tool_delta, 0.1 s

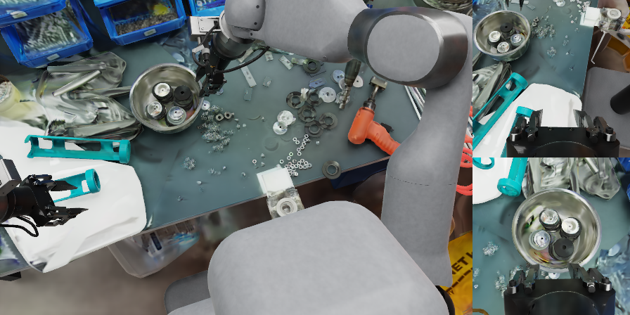R -85 968 494, -37 93 -5, -16 -1 99, 43. L -309 889 213, 40 88 24, 52 -1 -86, 49. Camera 1076, 0 95 32, 100 0 0

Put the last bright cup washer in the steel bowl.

R448475479510494476501 L500500500500500500501
